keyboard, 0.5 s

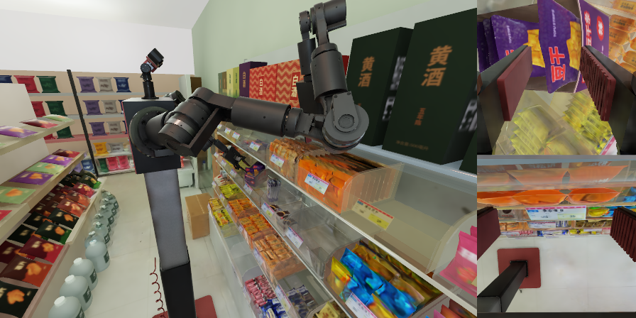R 271 183 633, 28 95 11, 34 1 -94, 86. L 59 551 1315, 65 70 30, -51 69 -52, 42. Camera 700, 0 34 94, 100 0 0

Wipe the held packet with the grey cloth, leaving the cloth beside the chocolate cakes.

L> a9 r4 w10 k9 e6 l1 x1
